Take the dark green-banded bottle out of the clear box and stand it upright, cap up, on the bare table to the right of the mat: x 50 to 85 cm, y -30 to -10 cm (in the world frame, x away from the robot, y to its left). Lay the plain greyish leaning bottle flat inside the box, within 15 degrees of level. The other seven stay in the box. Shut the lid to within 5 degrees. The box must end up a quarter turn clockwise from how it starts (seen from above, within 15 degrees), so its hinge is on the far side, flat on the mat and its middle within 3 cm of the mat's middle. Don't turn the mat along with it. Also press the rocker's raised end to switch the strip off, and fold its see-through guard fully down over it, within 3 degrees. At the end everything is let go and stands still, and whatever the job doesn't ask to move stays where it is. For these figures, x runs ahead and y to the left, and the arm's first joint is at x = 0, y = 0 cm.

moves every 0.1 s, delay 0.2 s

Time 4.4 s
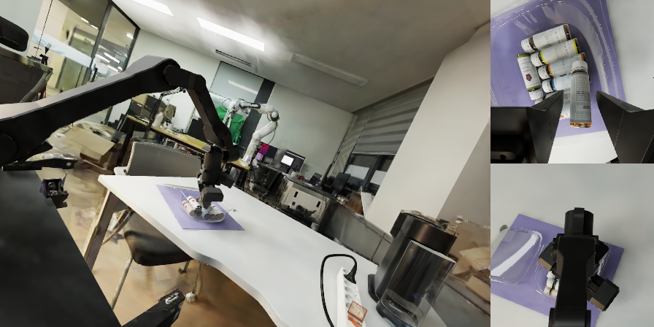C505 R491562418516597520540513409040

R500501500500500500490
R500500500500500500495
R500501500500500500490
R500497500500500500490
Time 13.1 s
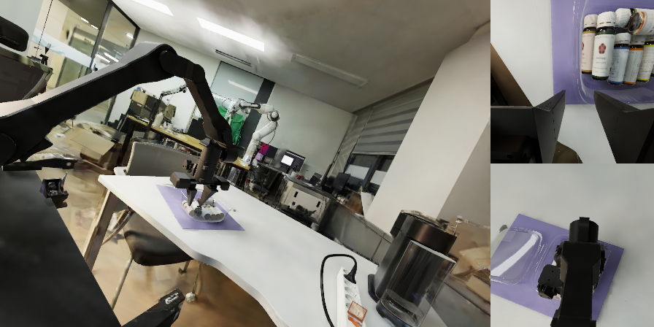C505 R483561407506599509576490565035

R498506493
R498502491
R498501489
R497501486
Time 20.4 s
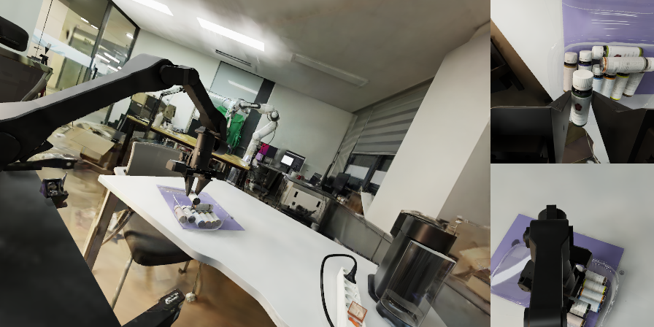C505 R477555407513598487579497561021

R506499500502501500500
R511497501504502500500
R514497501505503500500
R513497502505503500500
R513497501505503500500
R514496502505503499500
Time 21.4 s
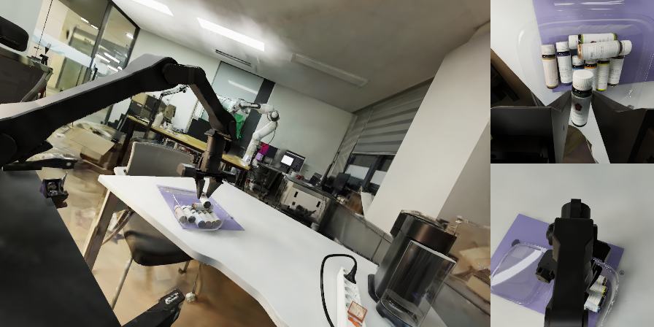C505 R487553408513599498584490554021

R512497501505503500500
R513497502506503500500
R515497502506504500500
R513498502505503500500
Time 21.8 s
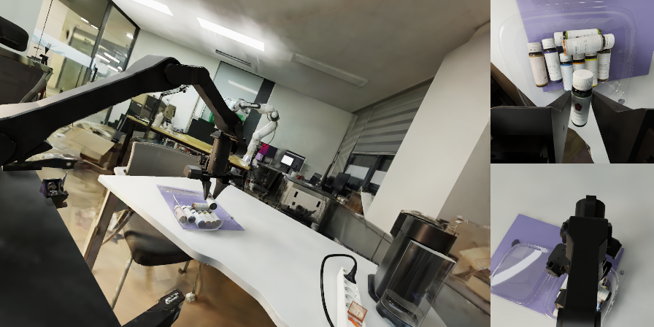C505 R492552408513599504586486550021

R513497502507504500500
R514498501508505500500
R515498501509506500500
R513498502508505500500
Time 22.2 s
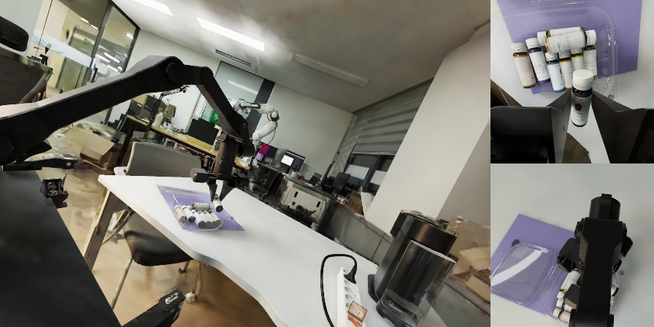C505 R498551409514598512588482544021

R512499501508505500500
R512498502509505500500
R514498502510506500500
R514498502511506501500
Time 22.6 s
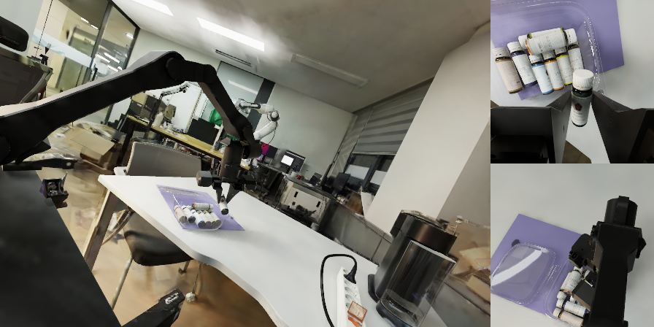C505 R503551410515596522591477534021

R514498502512507501500
R514498502512507500500
R513499502511507500500
R513498502511507500500
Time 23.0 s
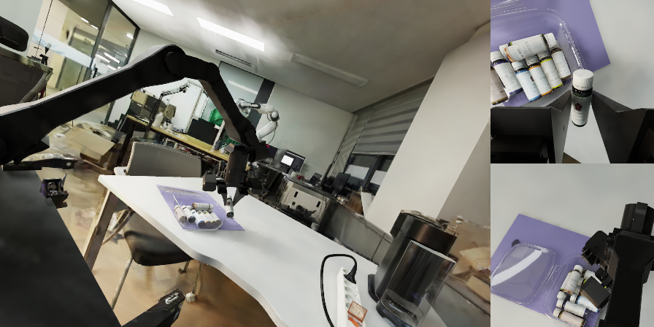C505 R509550410518592535594474522021

R514497502511507500500
R514498502511506500500
R514499502511506500500
R514498502512507500500
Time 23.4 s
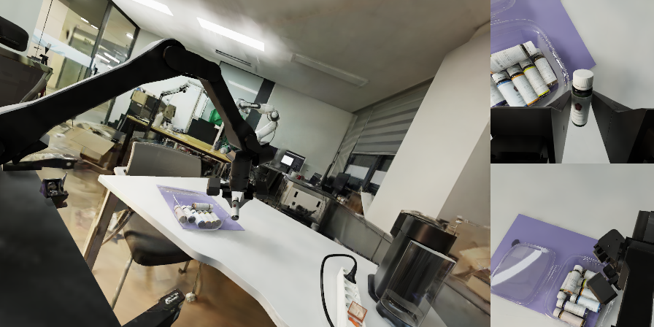C505 R515550411522585547595471508021

R514498501512507500500
R513498501511507501500
R514498501511507501500
R513498502511506500500
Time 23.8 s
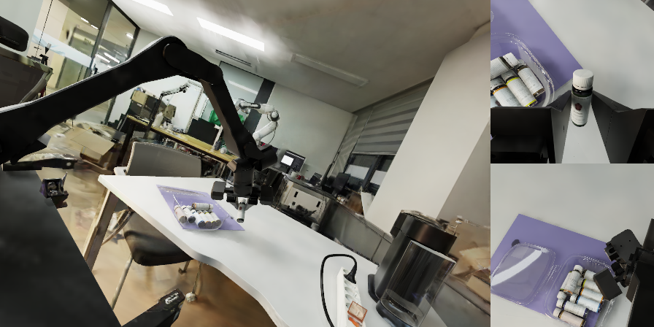C505 R521549412528577557595471493021

R513500501511506500500
R513499501511507500500
R514498501512507500500
R515498502512507500500
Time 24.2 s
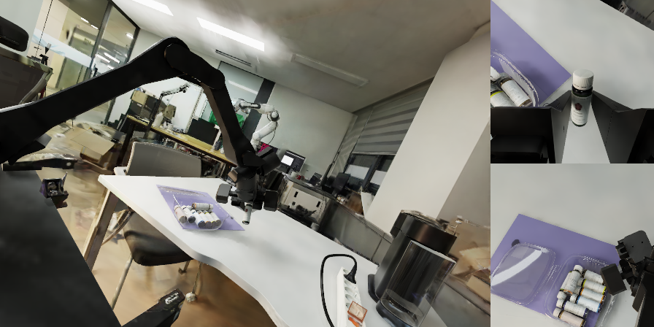C505 R526549412534568566594472480021

R514499501511506501500
R513499501511506501500
R513500501510506500500
R513501501509506500500
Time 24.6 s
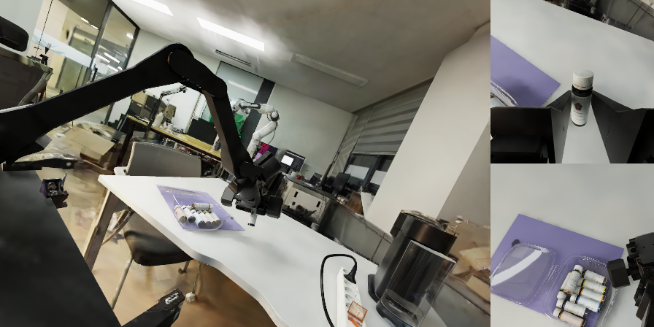C505 R532548413541557572591477466021

R513501501509505500500
R512503501509505501500
R512503501508505501500
R513503502507504500500
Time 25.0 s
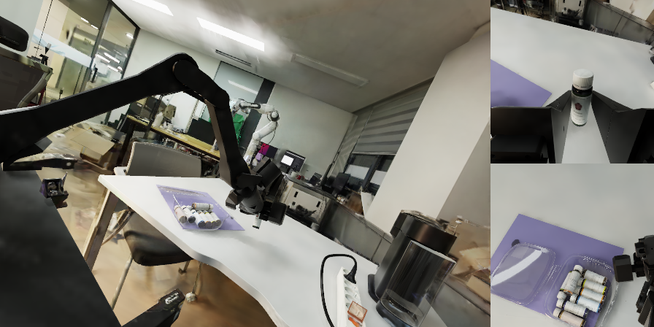C505 R538549413547547575588482456021

R513503502507504500500
R513505501506504500500
R513504501506504500500
R514505501506503500500
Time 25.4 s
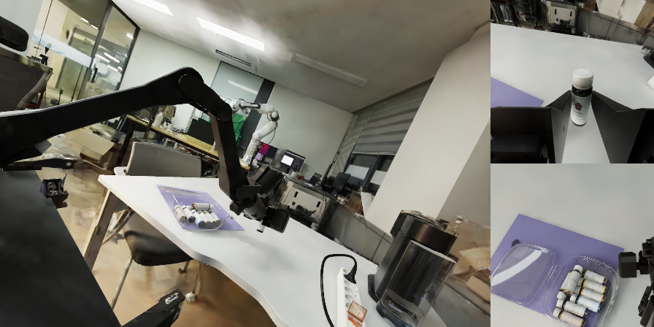C505 R543550414551540576585487449021

R514506501506504500500
R514507501506504500500
R513506501506503500500
R510504501505502500500
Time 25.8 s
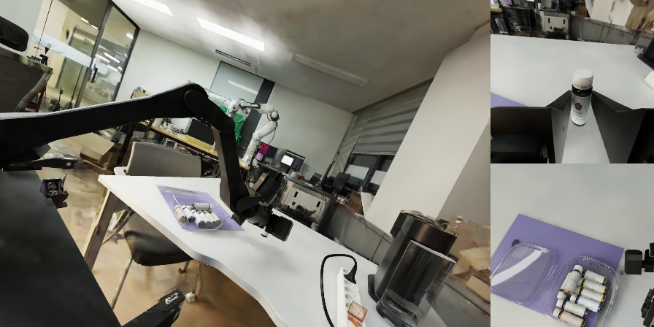C505 R548553414556533576582491444021

R511504501505503500500
R512505501505503500500
R513507501505503501500
R511505501505503500500
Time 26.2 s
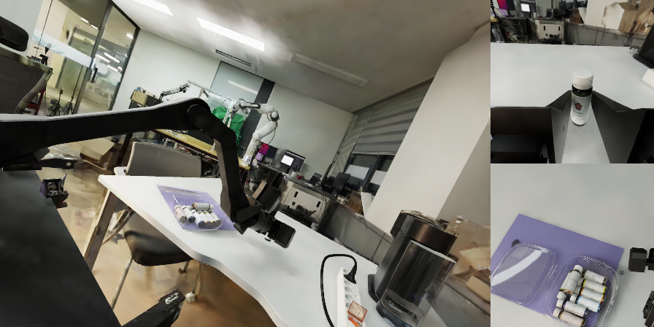C505 R553555415559528576580495440021

R510505500504503500500
R509507501504502500500
R506509501
R502512501
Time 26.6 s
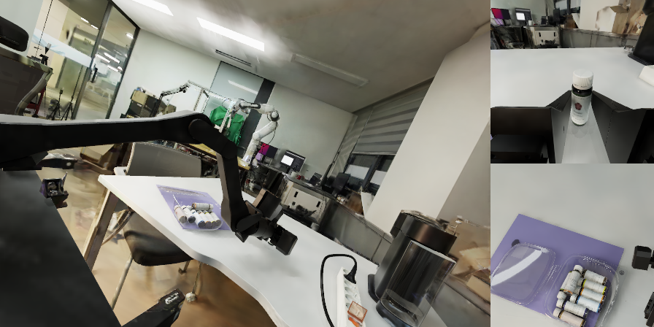C505 R557558415562523575577499437021

R501510500
R500506501
R501503500
R501502500
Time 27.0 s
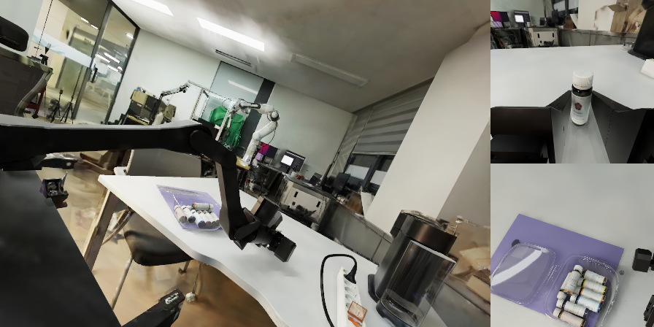C505 R558562415562522575577501436021

R500501500500500500525
R500501499500500500525
R499501500500501500515
hold
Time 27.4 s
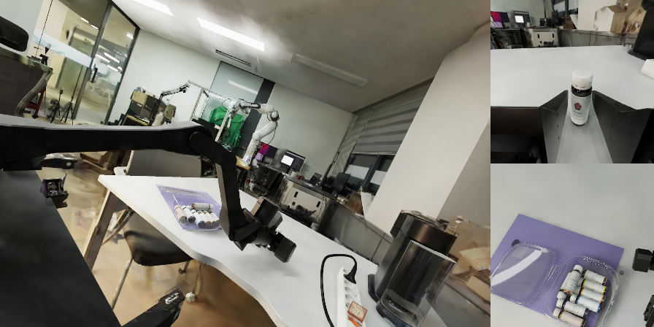C505 R558562415563522575577500436039

R496498496
R494493492
R493491489
R492490490
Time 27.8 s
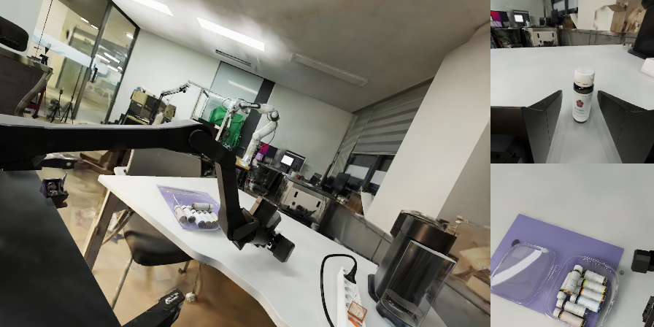C505 R557562414563522574576500435044

R492492492
R494490494
R495488495
R497490496
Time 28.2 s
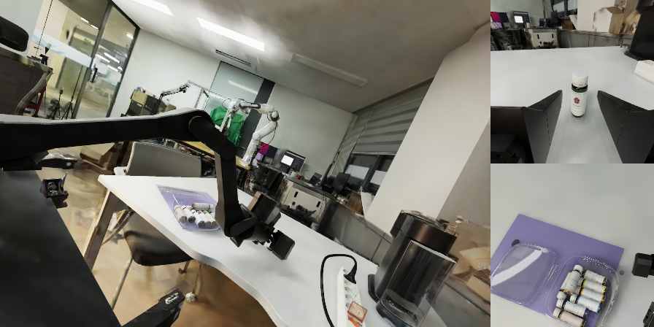C505 R554558410563522574576501435044

R498490498
R498488498
R498485498
R497485498
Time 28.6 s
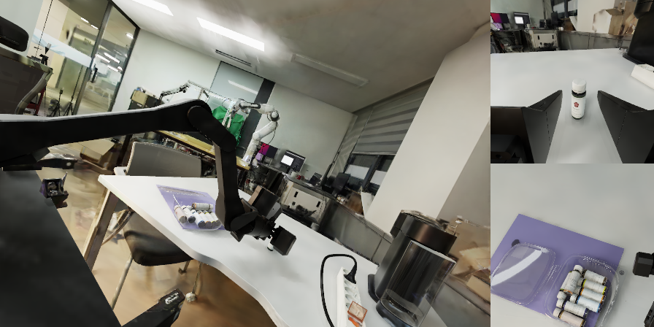C505 R553554409563522574576501435044

R498486498
R499493499
R500497499
hold
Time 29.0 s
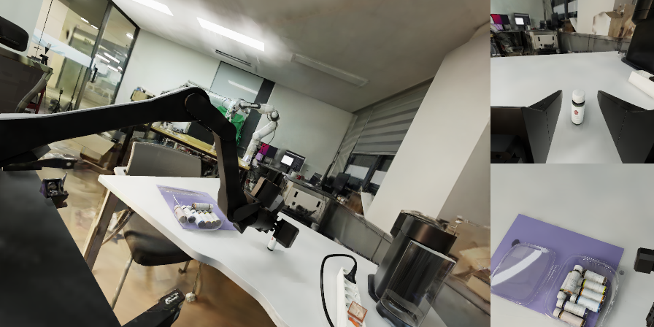C505 R553548409563522574576501435044

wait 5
R494500505500499501500
R480502515499499502500
R457502531499497504500
R435504542499496505500
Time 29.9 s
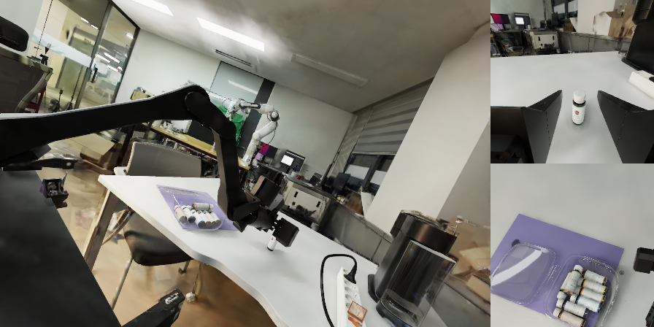C505 R551548410562523575577501436044

R416505545498496506500
R401506541497495507500
R391508531496495507500
R386508519496495506500
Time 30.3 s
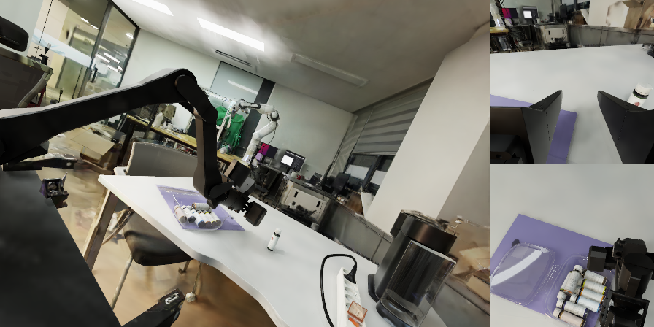C505 R523550426557529577580503440044

R387507506495495504500
R395506493496495503500
R407506482496495502500
R422506475496496501500
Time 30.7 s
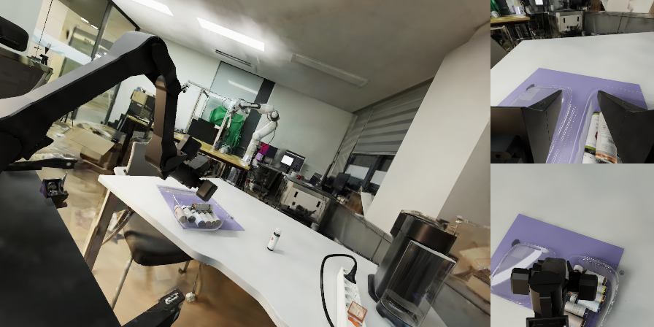C505 R478551432549538579584504446044

R439503474497497500500
R458502477
R476501486499499500500
R491500495
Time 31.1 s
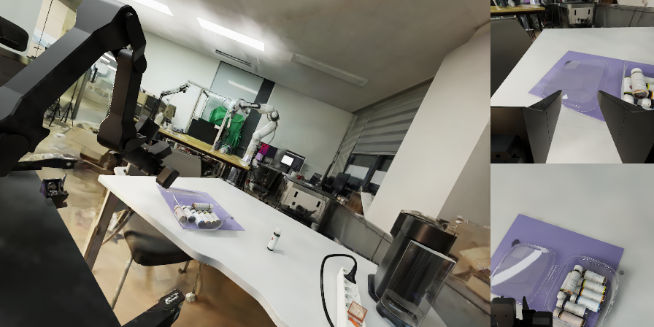C505 R449552423544542580587502451044

hold
hold
hold
hold
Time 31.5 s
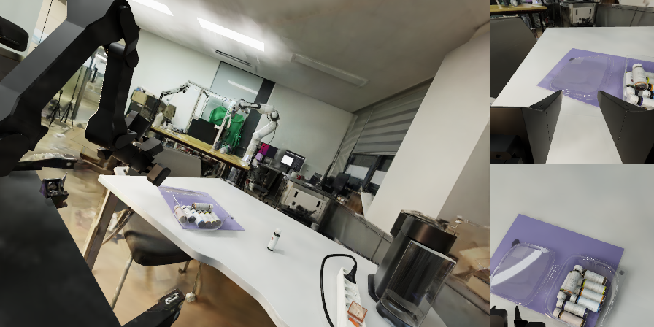C505 R445552421544542580587502451044

hold
R502505500500500500495
R502510501500500500495
R502514501500500500490
R502513502500501500490
R503513502500501499495
R503513502500500499490
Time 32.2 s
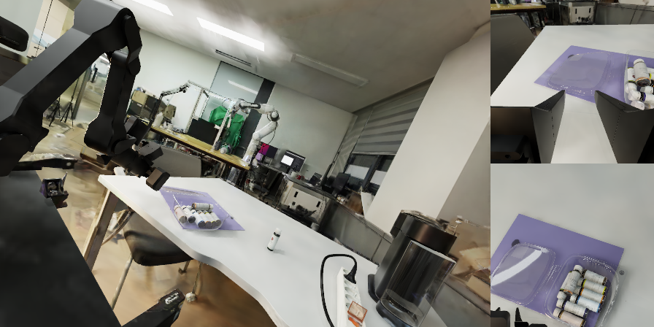C505 R446556421544542579587502451030

R503513501500500500490
R502513502501500500490
R503513502501501500495
R503512502500501500491
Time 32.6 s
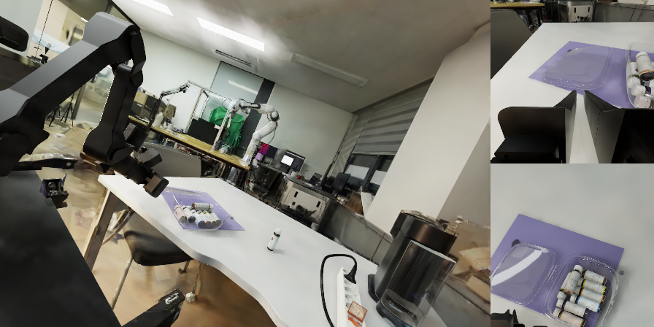C505 R447562421545542579587501450014

R504511503
R505510504500501499496
R505507505500501499495
R506505506
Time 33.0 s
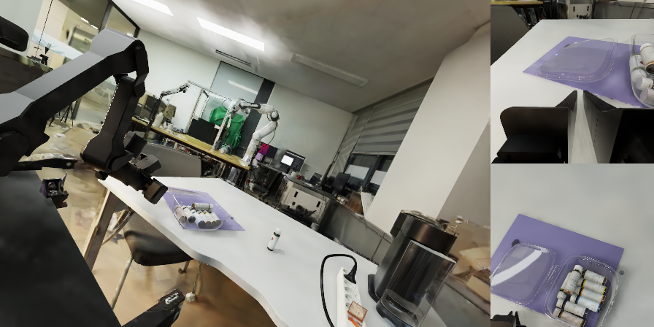C505 R448566422546541579586501449004

R508503507500501500500
R508503507500502500500
R508502506
R507501506499501499500
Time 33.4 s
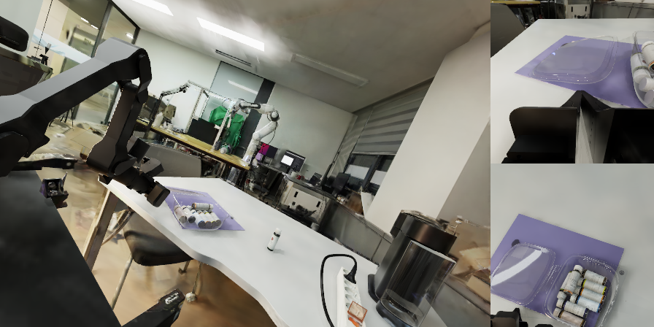C505 R451568424547541578585501448000

R504495505
R500491504
R498488502500500501500
R499487502
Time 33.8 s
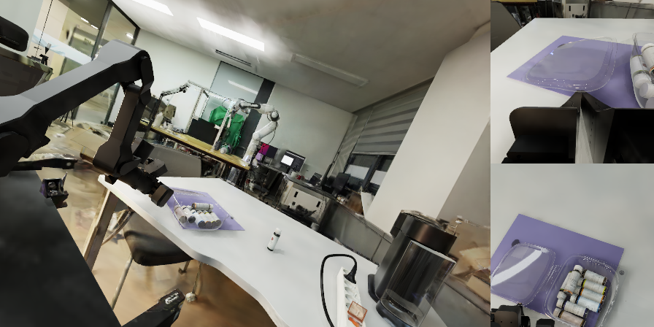C505 R453568426549542577585499447000

R498487502
R499487501499500501500
R499485501
R499486501499500501500
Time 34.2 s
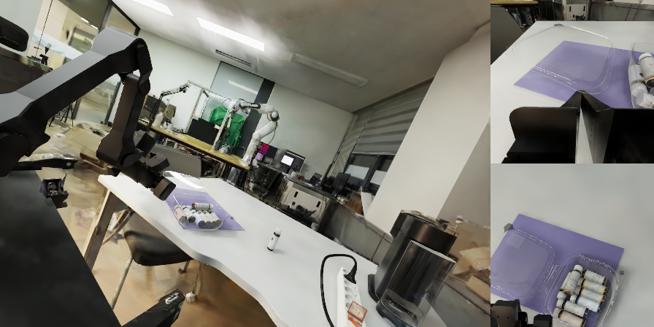C505 R453563427548542577585500447000

R500486500499501501500
R500486500
R502487498499501502500
R503487497
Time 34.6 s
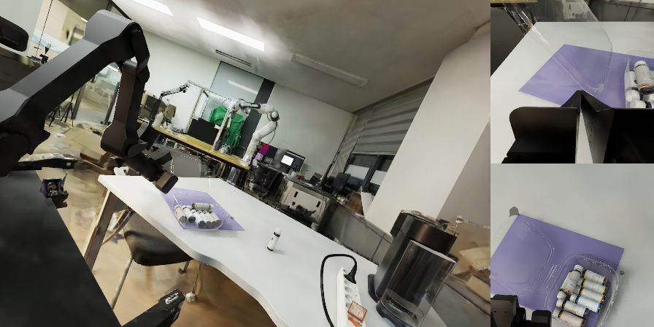C505 R452558427548544576584500446000

R504488496498501501500
R504487495499502501500
R505489494
R505490493500502501500
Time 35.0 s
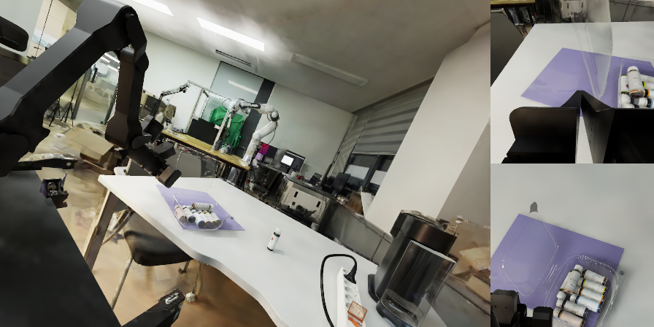C505 R454552426549546574584500445000

R506491492500502501500
R506493491500502501500
R507493491499503501500
R507495491499502502500
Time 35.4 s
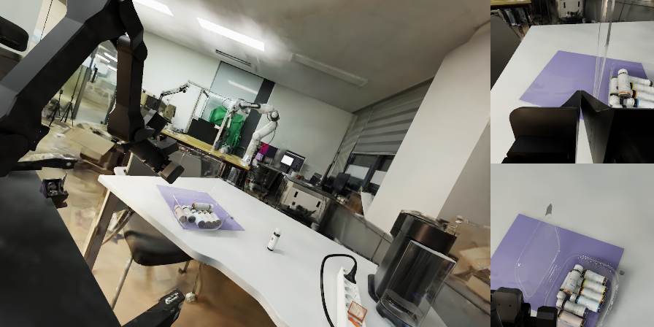C505 R456548423550547573582501443000

R504496495
R504497495499501501500
R504496495
R505498494498501501500
